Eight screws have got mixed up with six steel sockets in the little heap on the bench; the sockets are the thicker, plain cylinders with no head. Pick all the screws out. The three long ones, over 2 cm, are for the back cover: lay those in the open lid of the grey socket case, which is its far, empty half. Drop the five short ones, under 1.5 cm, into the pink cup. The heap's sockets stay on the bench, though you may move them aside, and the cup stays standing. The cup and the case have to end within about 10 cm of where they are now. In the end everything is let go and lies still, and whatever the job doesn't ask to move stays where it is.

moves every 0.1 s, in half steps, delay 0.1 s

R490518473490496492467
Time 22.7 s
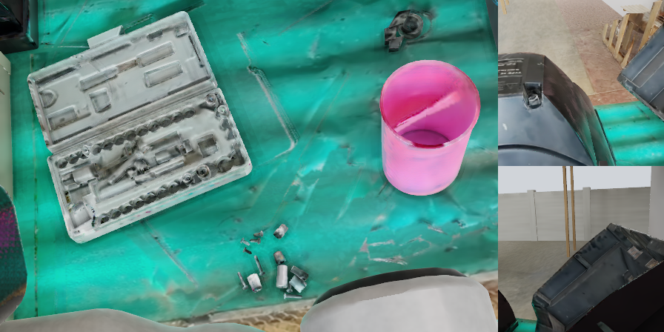C566 R517622369463527589593501538062e534639263 L382623378504557582600500494062e378624291

R481538446478490484468
R484562426467484473480
R492574416461482467500
R498582416456482463500
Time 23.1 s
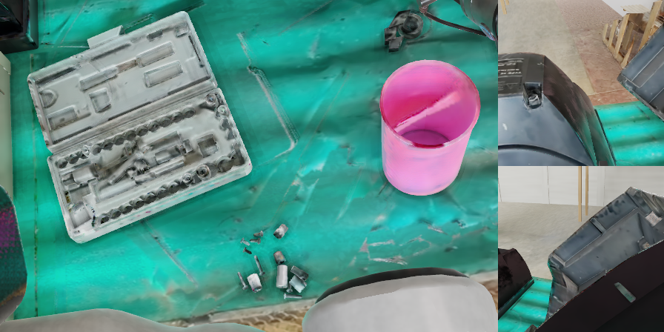C566 R514631357461547579589497545030e541635262 L382623378504557582600500494062e378624291

R502586422455480461500
R490590433455478461500
R478594441454478462500
R462588446460480464500
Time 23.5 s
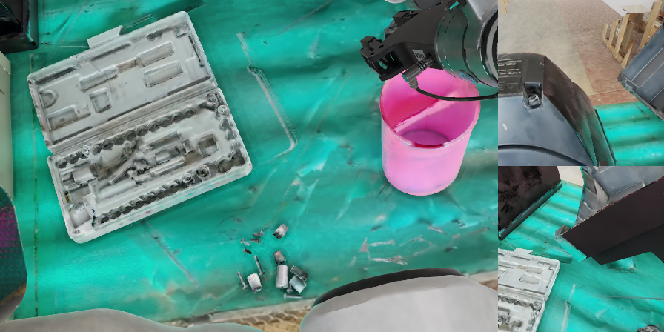C566 R511651341468580551580494560030e551626269 L382623378504557582600500494062e378624291

R449584448465482468500
R443578439470482472500e483482566
R444576431470484477500e477484558
R460566422476486479500
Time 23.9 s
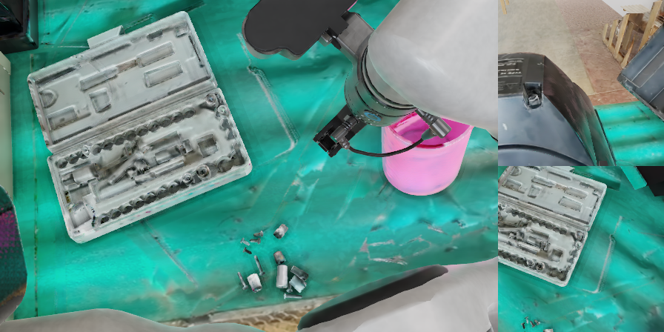C566 R501670327483596523571495571030e548623284 L382623378504557582600500494062e378624291

R466560410479488482500
R477552409480488484500e478508515
R485544416483490488500e491498514
R495534441487492489500
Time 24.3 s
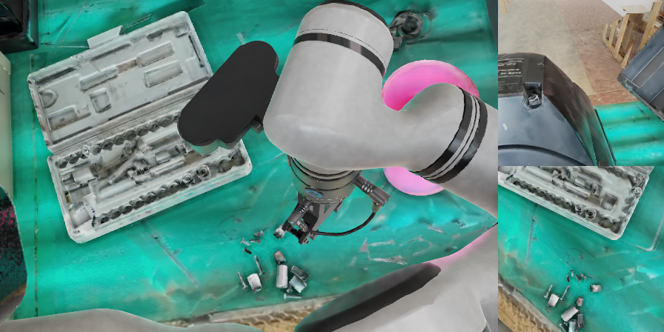C566 R495682308495600506564499577030e542625289 L382623378504557582600500494062e378624291

R496530458489494490500
R497518480494498494500
R496504494e505488510
R499500502e510486508
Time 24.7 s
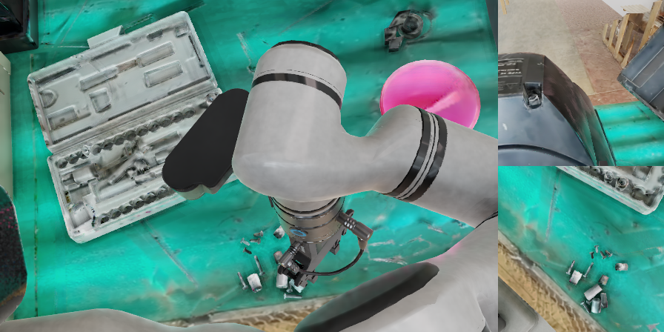C566 R494687300500600500562500579030e540626290 L382623378504557582600500494062e378624291

R503500503
hold
hold
hold
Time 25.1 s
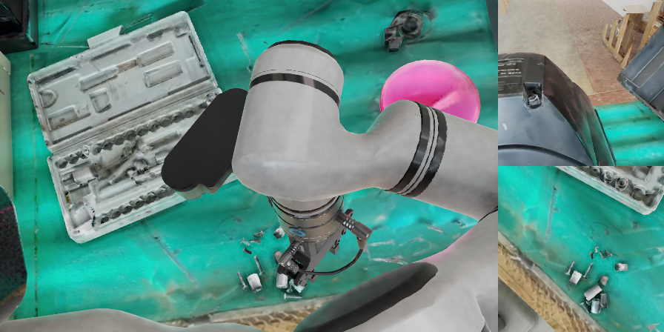C566 R494687301501600500562500579030e540624291 L382623378504557582600500494062e378624291

hold
R485510499500514500484
R472520496500528500484
R453528494499540502491e465518509
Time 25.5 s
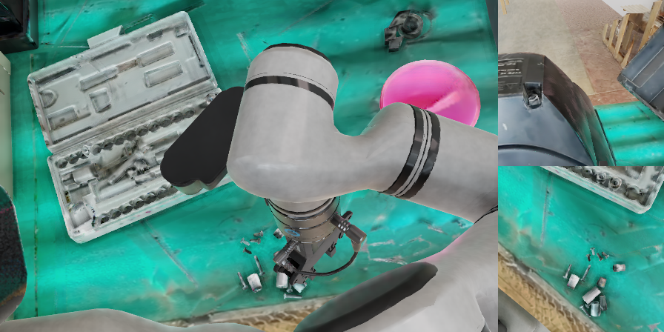C566 R493689301501600500568500573019e539626291 L382623378504557582600500494062e378624291

R447532494499548502500e459518509
R442534496502550501500
R441538494502552501500
R452540491499544502500
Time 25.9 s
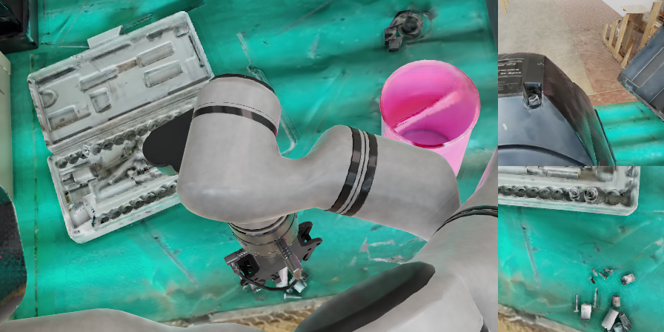C566 R483696300501600500591499542014e530631291 L382623378504557582600500494062e378624291

R467540492499538502500e482514491
R482534496499532502500e497504497
R491526501499522502500
R500516500500512500500
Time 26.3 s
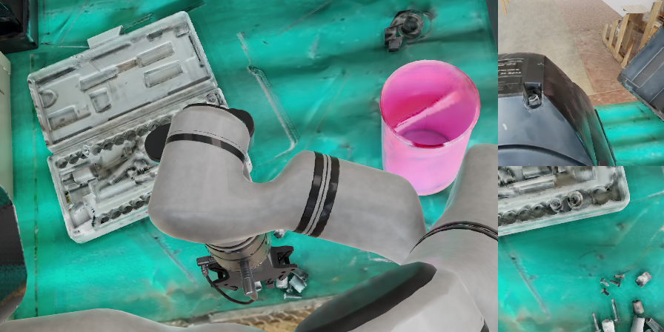C566 R477703299500600500599500517014e526634288 L382623378504557582600500494062e378624291

R497506497
R497500497
hold
hold
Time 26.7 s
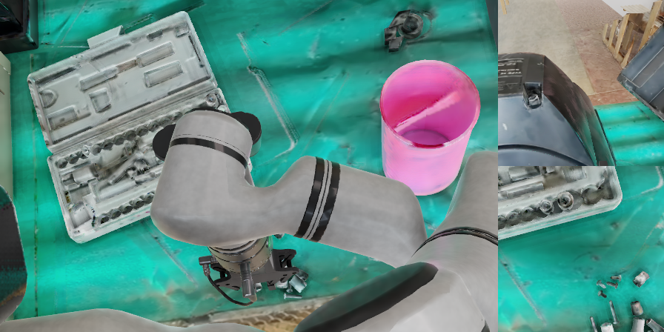C566 R477705299500600500599500513014e526635287 L382623378504557582600500494062e378624291

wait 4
R498502506
R498502512
R495502513
R496502511
R495502513e502488518
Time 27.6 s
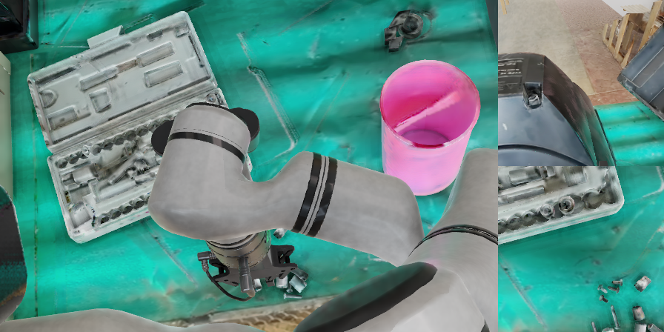C566 R477705301500600500599500513014e526634288 L382623378504557582600500494062e378624291

R495502513e504488518
R501502515
R499502515
R499502515
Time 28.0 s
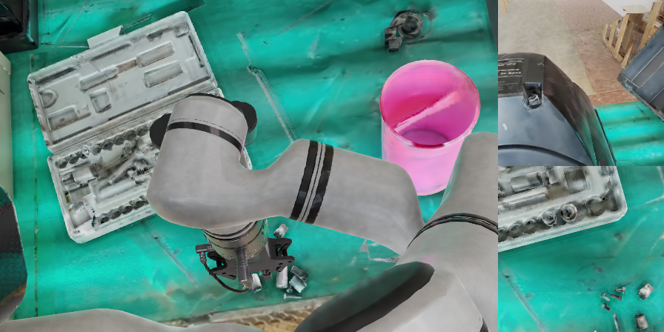C566 R476706303500600500599500514014e526633291 L382623378504557582600500494062e378624291

R497502514
R498504516
R497502514
R498504512
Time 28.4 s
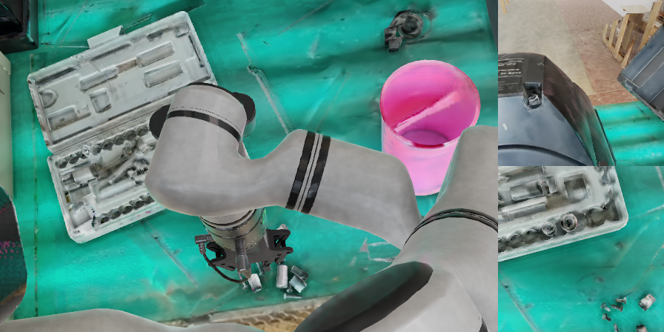C566 R476706305500600500599500514014e525632292 L382623378504557582600500494062e378624291

R498508512
R498506512e502490513
R497508508e502490511
R501512504
